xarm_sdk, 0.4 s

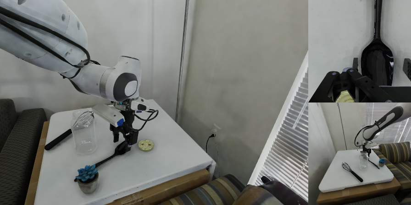R 713 20 30, -15 2 -99, 17 99 -1, 73. Camera 329 -352 486, 77 46 -44, 54 -84 5
arm.set_servo_cartesian([713.3, 20.1, 29.7, -179.6, -8.6, 170.1])
arm.set_gripper_position(702)

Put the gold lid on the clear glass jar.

arm.set_servo_cartesian([741.4, -6.3, 100.9, -179.9, 2.5, 167.8])
arm.set_gripper_position(850)
